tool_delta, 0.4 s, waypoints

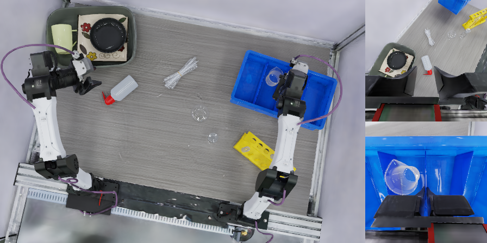R 381 1372 284, 19 84 51, 94 -1 -33, 2. L -285 1233 308, 80 49 34, 40 -2 -92, 48. Camera 1526, 1 99 12, 100 -1 0

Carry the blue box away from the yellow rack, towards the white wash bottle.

R440372441505499495498 L500500500500500500501
